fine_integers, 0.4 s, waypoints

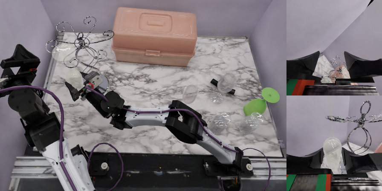R 285 327 243, 64 70 32, 74 -67 -2, 60. L 220 450 436, 72 65 26, 30 -62 73, 91. Camera -170 86 936, 49 -3 -87, 0 -100 3
28513,32666,24327,-13971,-5928,-19310,6011,21967,44952,43642,13071,13209,24147,9120

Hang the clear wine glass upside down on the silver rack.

28111,31258,26936,-13386,-5363,-19629,1954,21964,44952,43649,13065,13206,24153,9140
